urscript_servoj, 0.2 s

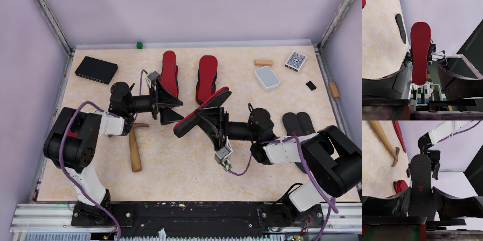R joints 31 88 24 63 -54 -92, 264 -14 192, 8 100 -1, 1 1 100, 64. L joints -15 103 42 62 70 -91, 294 51 201, 9 -100 0, 0 0 100, 87. Camera -165 15 956, 49 3 -87, 1 -100 -3
servoj([0.5377, 1.5401, 0.4190, 1.1045, -0.9459, -1.5981]) # right
rq_move(70) # right
servoj([-0.2669, 1.7913, 0.7246, 1.0847, 1.2151, -1.5845]) # left
rq_move(1) # left

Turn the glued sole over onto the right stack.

servoj([0.5307, 1.5282, 0.4220, 1.1065, -0.9534, -1.6013]) # right
rq_move(167) # right
servoj([-0.2677, 1.7953, 0.7255, 1.0914, 1.2143, -1.5815]) # left
rq_move(0) # left
